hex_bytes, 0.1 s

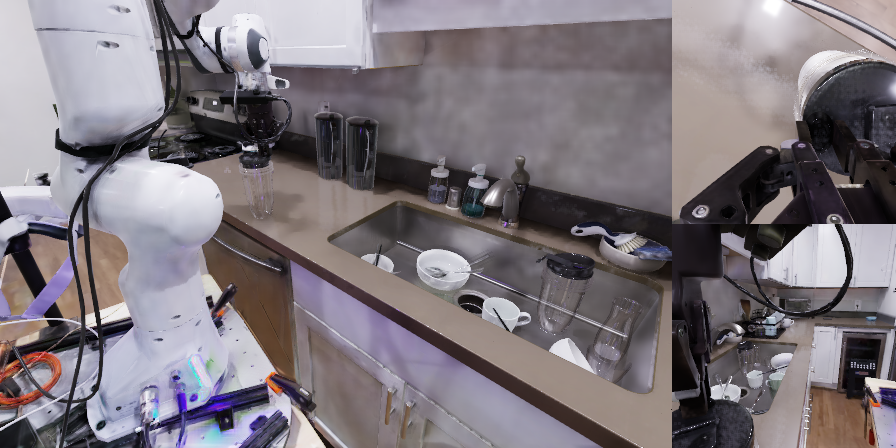R -216 262 968, 2 100 -2, -96 3 27, 23. Camera 480, -1 47 88, 100 1 0

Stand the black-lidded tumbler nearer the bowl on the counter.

8047FE8248048087FDFF4
